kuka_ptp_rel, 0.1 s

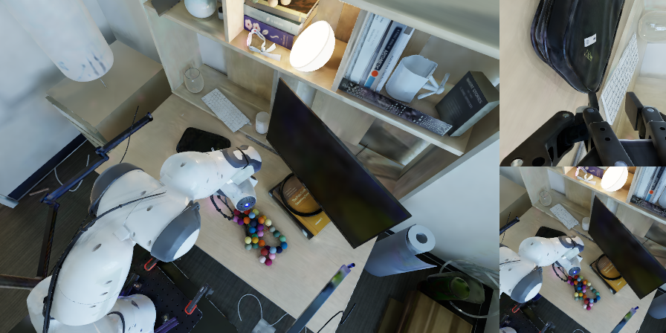R joints -5 42 10 -112 108 138 -62, 652 184 81, 46 74 -50, 31 39 87, 32. Camera 282 -257 1076, 35 29 -89, 64 -76 0

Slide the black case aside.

PTP_REL {A1 0.05, A2 0.54, A3 -0.04, A4 0.43, A5 -0.01, A6 0.10, A7 -0.14}
GRIP(32.2)
